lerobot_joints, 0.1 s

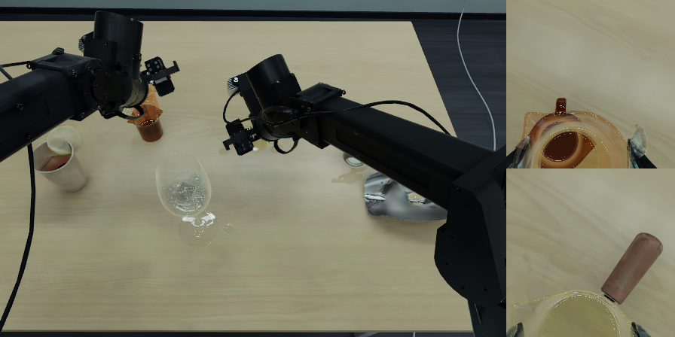R joints 33 130 106 -27 3 2, 501 3 65, 52 29 -80, 49 -87 0, 60. L joints -16 113 93 -25 -17 -33, 536 216 143, 69 12 -71, 35 -92 19, 58. Camera 75 11 600, 53 -1 -85, -1 -100 0
{"right_j1.pos": 32.5, "right_j2.pos": 130.1, "right_j3.pos": 105.6, "right_j4.pos": -27.1, "right_j5.pos": 2.5, "right_j6.pos": 1.9, "right_grip.pos": 69, "left_j1.pos": -15.7, "left_j2.pos": 113.1, "left_j3.pos": 92.5, "left_j4.pos": -24.9, "left_j5.pos": -17.2, "left_j6.pos": -32.5, "left_grip.pos": 67}

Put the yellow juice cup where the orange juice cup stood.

{"right_j1.pos": 32.8, "right_j2.pos": 133.0, "right_j3.pos": 106.0, "right_j4.pos": -24.8, "right_j5.pos": 2.4, "right_j6.pos": 1.3, "right_grip.pos": 57, "left_j1.pos": -15.7, "left_j2.pos": 113.1, "left_j3.pos": 92.5, "left_j4.pos": -24.9, "left_j5.pos": -17.2, "left_j6.pos": -32.5, "left_grip.pos": 55}
